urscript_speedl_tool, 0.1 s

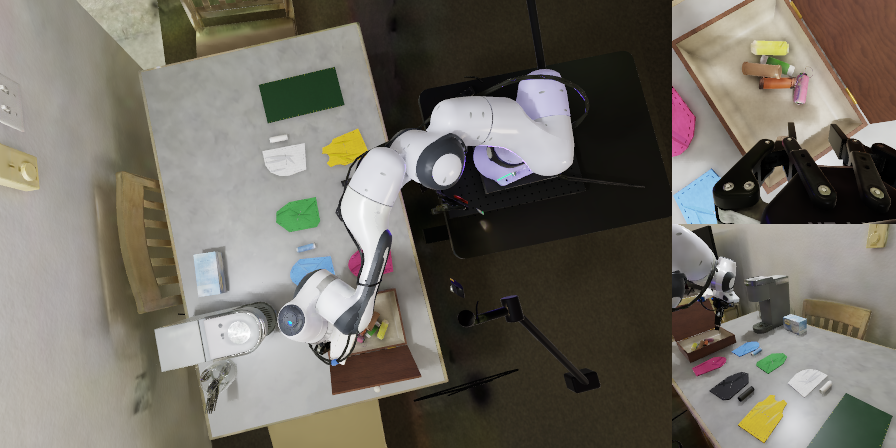R 5 1323 -184, 31 93 -20, -40 -7 -91, 44. Camera 1414, 0 99 10, 100 0 0

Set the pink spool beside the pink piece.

speedl(in_tool([0.003, -0.004, 0.001, 0.00, 0.00, 0.00]), a=5)
rq_move(129)
